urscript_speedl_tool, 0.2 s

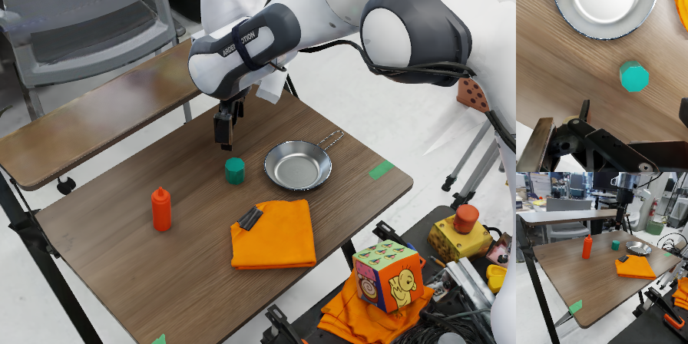R -49 914 931, 0 100 2, -21 2 -98, 88. Camera 1030, 0 74 67, 100 0 0

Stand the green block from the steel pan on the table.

speedl(in_tool([0.001, 0.000, 0.007, 0.00, 0.00, 0.00]), a=5)
rq_move(0)
